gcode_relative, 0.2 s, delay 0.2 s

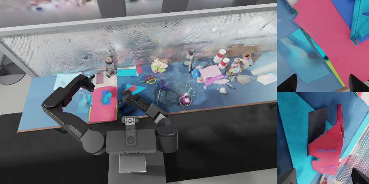R 504 42 67, 73 10 -68, 59 42 69, 66. L 501 374 184, 0 0 -100, -50 -87 0, 64. Camera -165 -48 1314, 48 0 -88, -4 -100 -2

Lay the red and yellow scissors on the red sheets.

T1 G91 G1 X7.7 Y-21.0 Z-2.6 A2.7 B2.2 C-2.2 S33.3
T2 G91 G1 X0.0 Y0.0 Z0.0 A0.0 B0.0 C0.0 S64.2
